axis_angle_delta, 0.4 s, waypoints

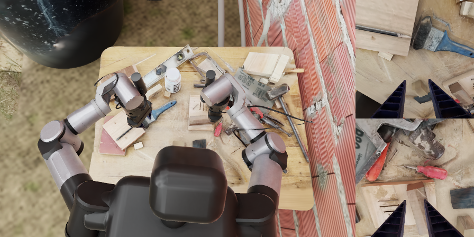R 427 -144 84, -1 -12 -99, -100 6 0, 32. L 361 146 127, -7 -13 -99, 86 -50 1, 41. Camera 15 -2 1302, 30 1 -95, 7 -100 1

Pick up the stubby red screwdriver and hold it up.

right position: -1.9 -1.0 -0.1; rotation: 0.09 -0.03 -1.00 26.2; gripper: 3.3
left position: 0.0 0.0 0.0; rotation: 0.86 0.16 -0.48 0.1; gripper: 4.2
